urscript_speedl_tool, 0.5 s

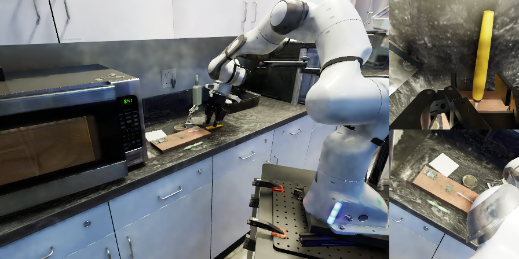R 83 463 1102, -29 93 -22, 62 1 -78, 52. Camera 496, 0 41 91, 100 1 0

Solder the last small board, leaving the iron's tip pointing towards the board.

speedl(in_tool([-0.203, 0.029, -0.116, 0.29, 0.27, 0.57]), a=5)
rq_move(81)
